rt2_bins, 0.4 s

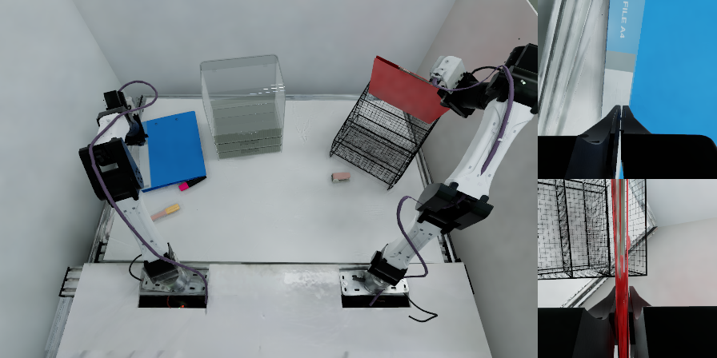R 385 -441 387, 71 28 -65, 68 -51 53, 6. L 472 489 80, 47 19 -86, 38 -93 0, 0. Camera -166 17 965, 48 0 -88, 0 -100 0

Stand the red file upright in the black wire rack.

0 128 128 128 129 127 129 255 127 128 127 128 128 128 255
